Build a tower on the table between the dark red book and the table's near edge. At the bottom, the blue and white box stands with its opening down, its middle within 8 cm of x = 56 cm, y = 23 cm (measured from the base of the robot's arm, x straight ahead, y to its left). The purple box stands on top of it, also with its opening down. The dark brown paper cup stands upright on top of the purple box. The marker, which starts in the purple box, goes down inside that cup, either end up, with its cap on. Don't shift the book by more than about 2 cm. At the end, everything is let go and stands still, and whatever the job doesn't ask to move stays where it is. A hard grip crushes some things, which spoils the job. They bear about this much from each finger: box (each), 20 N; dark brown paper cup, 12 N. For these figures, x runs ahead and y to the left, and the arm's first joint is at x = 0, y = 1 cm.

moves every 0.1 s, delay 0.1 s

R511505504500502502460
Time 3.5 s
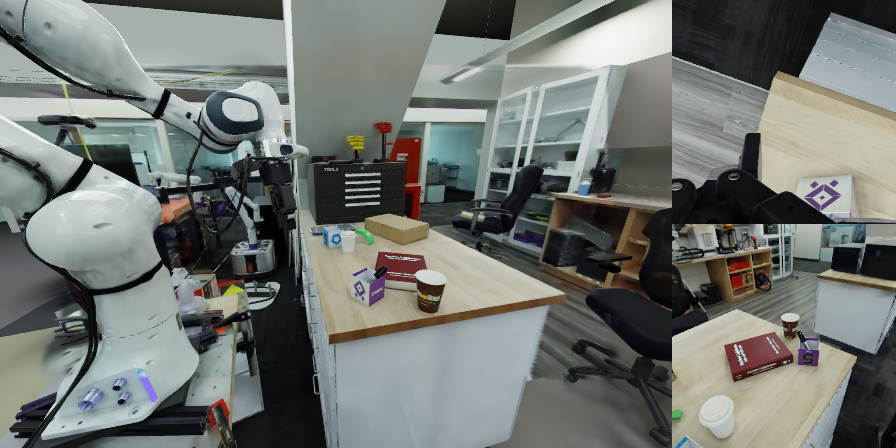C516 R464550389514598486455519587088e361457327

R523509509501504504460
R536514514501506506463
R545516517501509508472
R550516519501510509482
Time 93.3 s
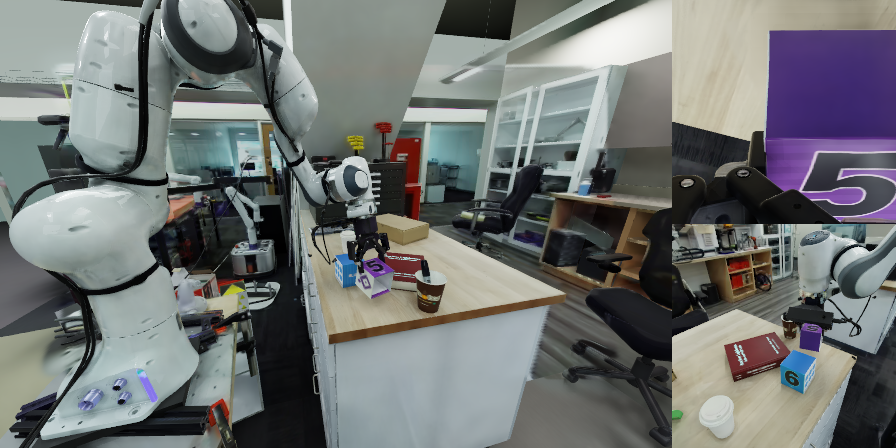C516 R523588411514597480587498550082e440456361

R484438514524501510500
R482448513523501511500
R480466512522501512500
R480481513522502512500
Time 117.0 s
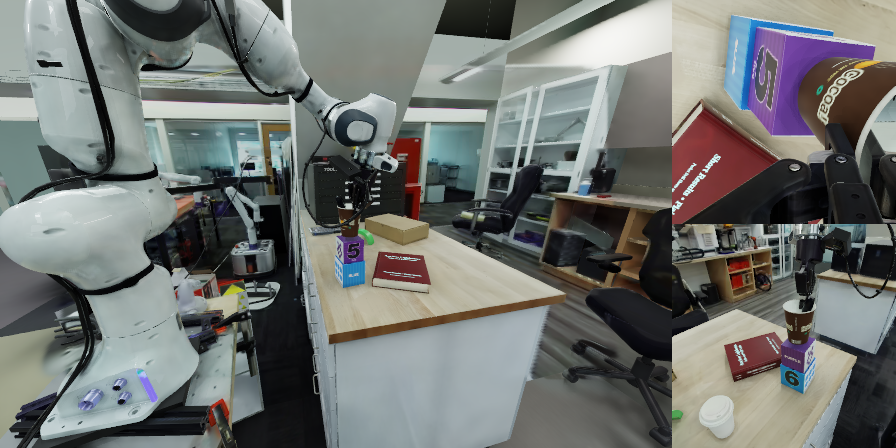C516 R511550436481594528458466584009e427450355

R495509494
R496511495
R497511495
R498510496
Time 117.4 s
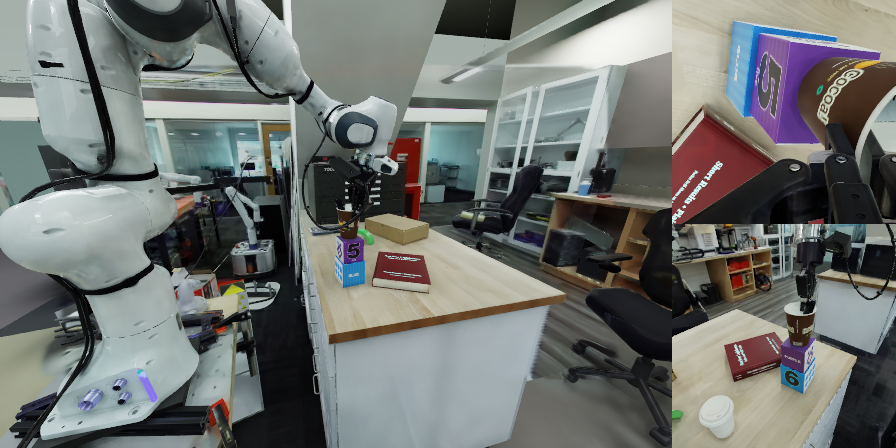C516 R510552436480594528458466584009e428450355

R498508496
R498506497
R497505497
R497505497
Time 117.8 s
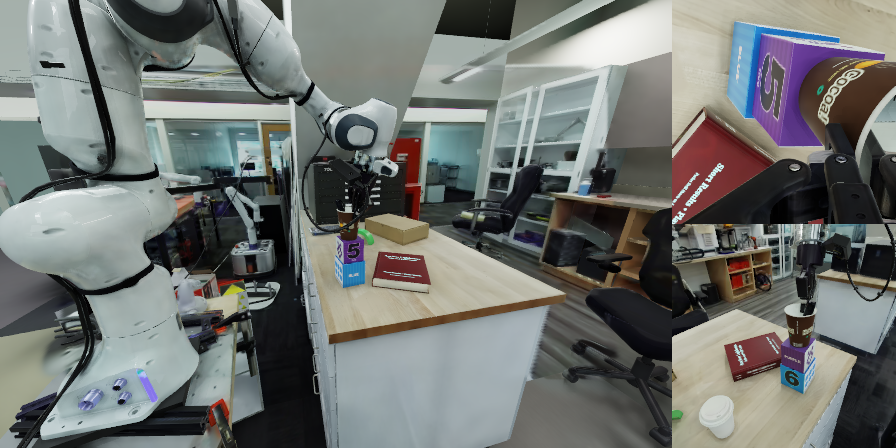C516 R510553436480594528458466584009e428450355

R497505497
R496504497
R496502497
R496500498
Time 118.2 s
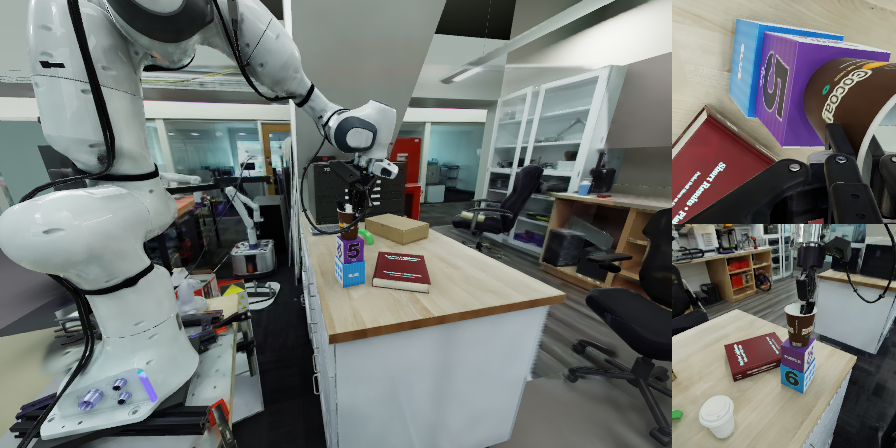C516 R510554435481594528458466584009e428450355

R497498499
R499496500
R500496500
R501496501
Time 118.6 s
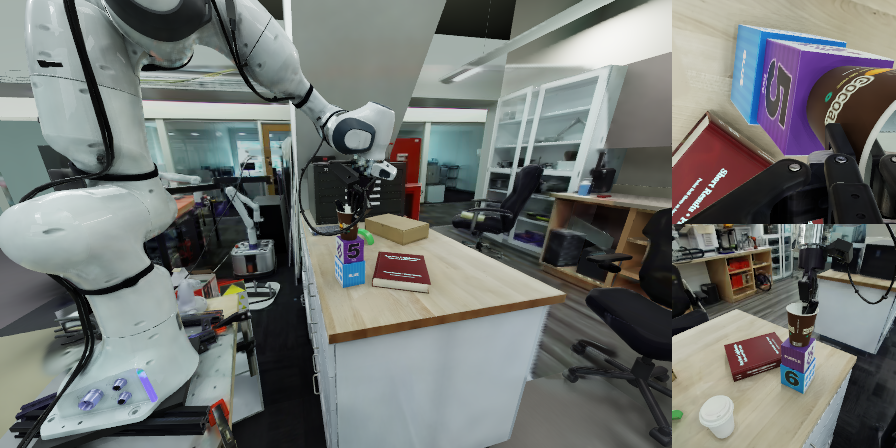C516 R509555435481594528458466584009e428450355

R501497501
hold
hold
R500500501499500501516
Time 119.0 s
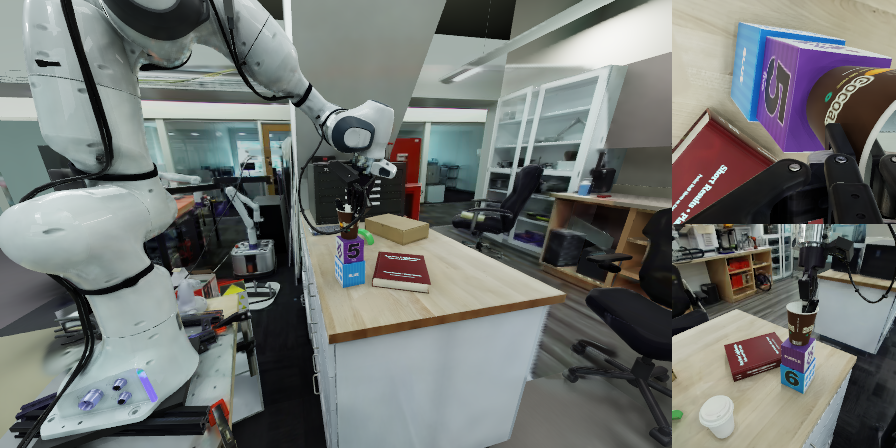C516 R510554435482594528458467584009e427449355

R500500501499500501516
R500500500499500501514
R501500500499500501505
hold
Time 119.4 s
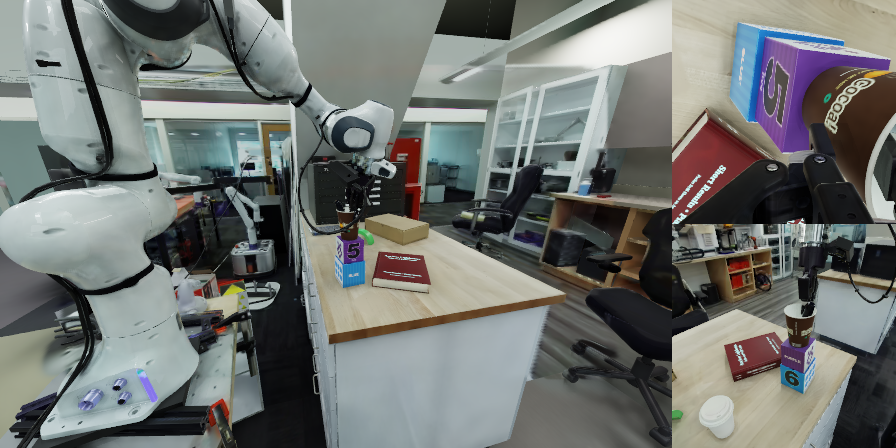C516 R509554435482594528458467584026e427449355

hold
hold
hold
hold
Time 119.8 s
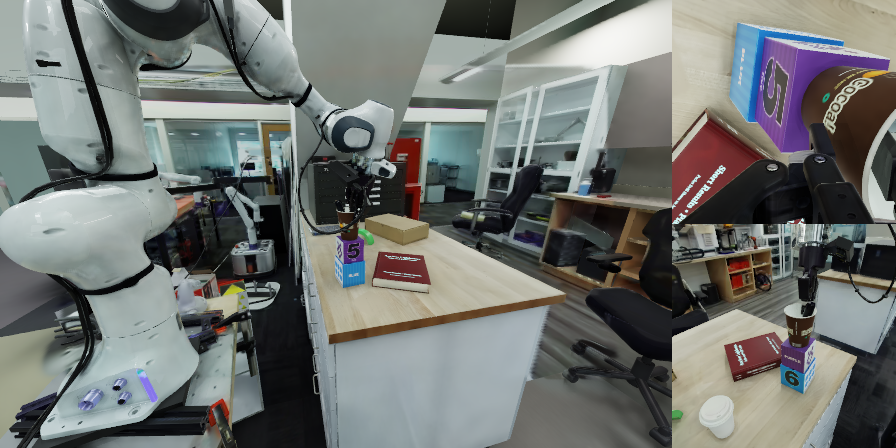C516 R509554435481594528458467584026e427449355

hold
R502502500
R501502500
R501502501
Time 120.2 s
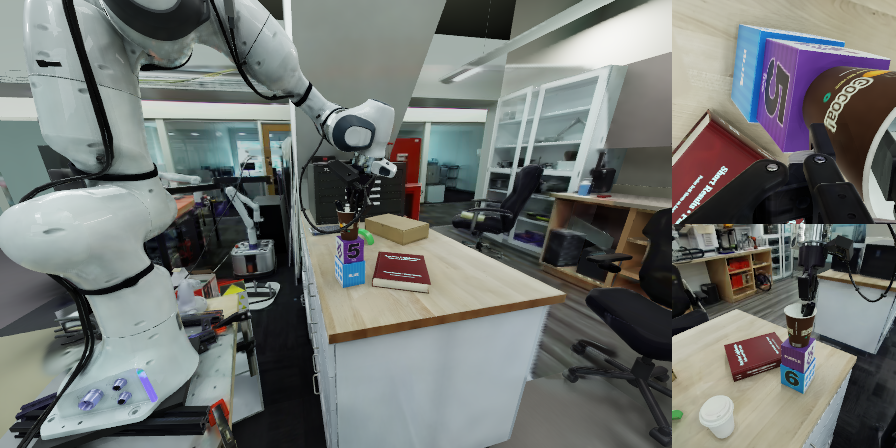C516 R510554435481594527458467585026e427449355

hold
hold
hold
R501489498
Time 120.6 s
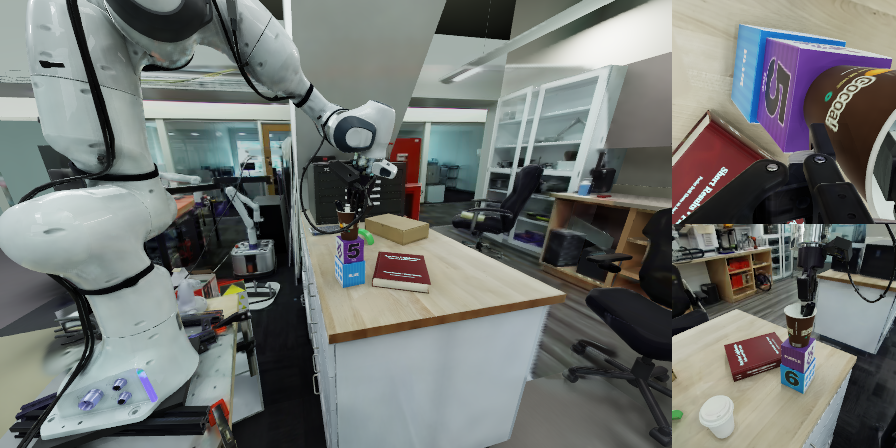C516 R510554435481594527458467585026e428450355

R502478496
R504467492500501499540
R505459488500501499540
R509461479500501499540
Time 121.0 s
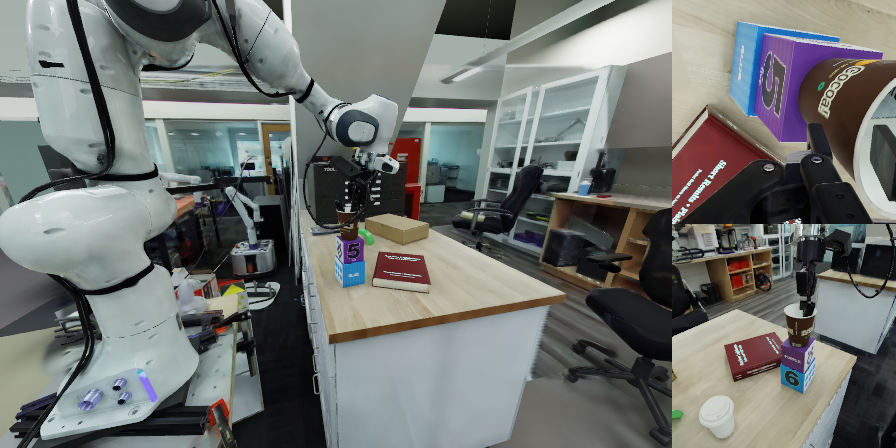C516 R511549435480594527458466584033e427450355

R512467472500500499540
R514475470500500499540
R513482472500499499533
R508489480501498499524
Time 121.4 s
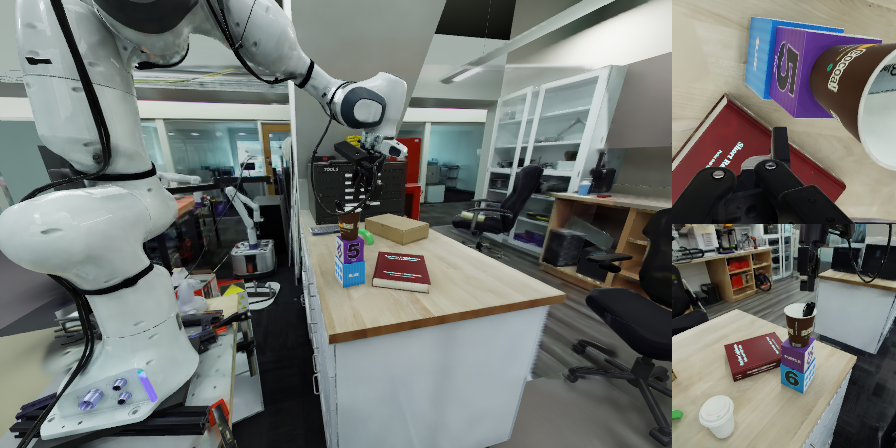C516 R515540428481594527460467586068e425449353

R505491484501498499516
R503491486501497499507
R503491487501497499500
R503491487501497499500
